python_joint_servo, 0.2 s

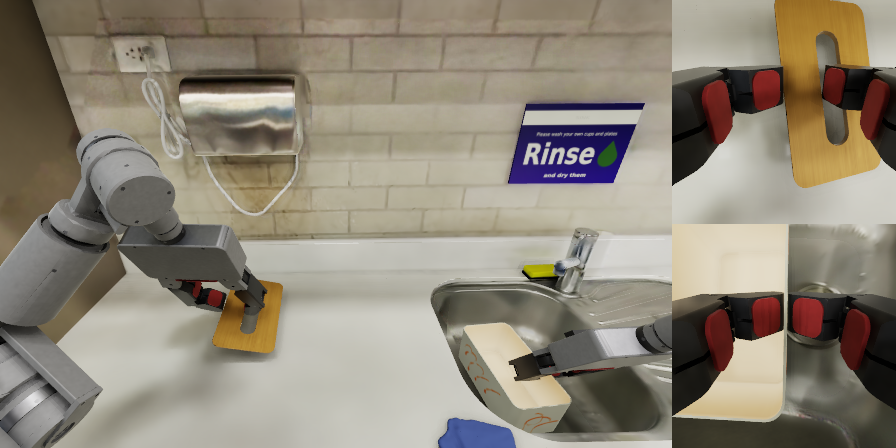R joints 140 -49 57 105 52 -93 -149, 625 -451 -87, 49 15 -86, 12 -99 -10, 1. L joints -155 -97 130 -88 -23 118 -45, 705 240 56, 45 -4 -89, -12 -99 -1, 19. Torso joints 492. Base. Camera 124 -1 547, 90 -1 -44, -2 -100 -1
right.servo_j([2.438, -0.859, 1.001, 1.829, 0.911, -1.622, -2.593])
right.gripper.move(0.001)
left.servo_j([-2.699, -1.701, 2.274, -1.528, -0.402, 2.062, -0.788])
left.gripper.move(0.019)
torso.move(0.492)
base.move(0.000, 0.000, 0.000)

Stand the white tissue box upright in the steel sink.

right.servo_j([2.436, -0.845, 0.977, 1.832, 0.914, -1.600, -2.584])
right.gripper.move(0.000)
left.gripper.move(0.010)
base.move(0.000, 0.000, -0.001)
